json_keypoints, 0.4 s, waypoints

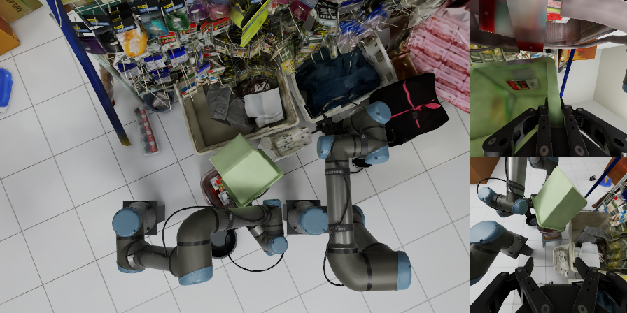R 308 -386 704, -22 48 -85, 92 39 -2, 88. L 118 -42 540, 79 61 10, -61 79 1, 23. Camera 129 -59 2106, 9 0 -100, 0 -100 0
{"right": {"points": [333.8, -442.8, 806.6, 258.2, -406.5, 705.2, 357.4, -364.8, 703.3]}, "left": {"points": [23.1, -114.8, 527.4, 104.4, -24.9, 540.2, 130.9, -59.2, 539.7]}}

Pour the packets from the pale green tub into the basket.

{"right": {"points": [333.6, -442.9, 806.4, 258.1, -406.7, 705.0, 357.3, -365.0, 703.1]}, "left": {"points": [22.6, -116.2, 523.0, 112.7, -37.8, 538.7, 124.6, -54.0, 538.2]}}
